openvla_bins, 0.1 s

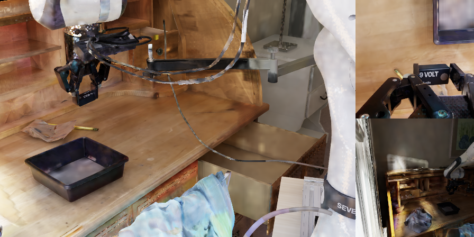R -222 -52 1065, -7 84 54, -74 32 -60, 48. Camera 715, 0 -91 -40

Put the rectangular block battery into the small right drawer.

134 113 136 135 132 130 23
